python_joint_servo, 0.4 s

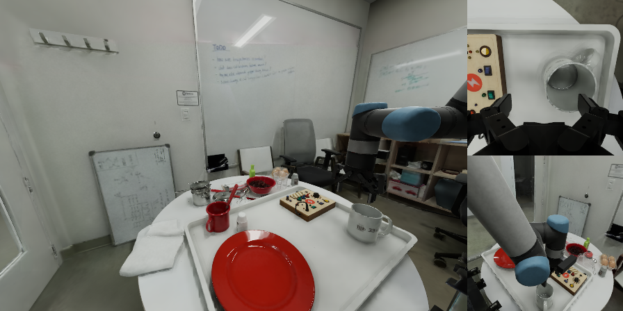R joints -215 -65 129 -154 -90 55, 444 -151 139, -1 1 -100, -100 1 1, 85. Camera 225 436 416, 85 -46 -25, -48 -88 -3
arm.servo_j([-3.761, -1.132, 2.253, -2.686, -1.569, 0.957])
arm.gripper.move(0.085)

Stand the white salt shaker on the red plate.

arm.servo_j([-3.750, -1.127, 2.241, -2.680, -1.569, 0.983])
